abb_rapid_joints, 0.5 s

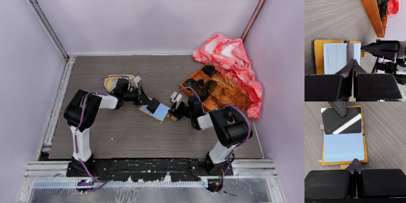R joints 17 96 25 40 -35 -20, 312 -116 21, 49 76 -43, 84 -55 0, 0. L joints -25 118 59 25 44 -43, 354 -7 47, 25 -88 -40, -24 -46 85, 0. Camera -158 -29 966, 49 1 -87, -1 -100 -2
T_ROB_R: MoveAbsJ [17.3,96.5,25.1,39.9,-35.0,-19.7], vmax, fine, tool0;
T_ROB_R: g_MoveTo 0.0;
T_ROB_L: MoveAbsJ [-24.9,118.2,58.6,24.9,43.9,-43.1], vmax, fine, tool0;
T_ROB_L: g_MoveTo 0.5;

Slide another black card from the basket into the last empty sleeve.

T_ROB_R: MoveAbsJ [17.1,96.6,25.5,38.5,-35.5,-20.0], vmax, fine, tool0;
T_ROB_L: MoveAbsJ [-24.8,117.9,58.9,23.8,43.7,-42.9], vmax, fine, tool0;
T_ROB_L: g_MoveTo 0.2;
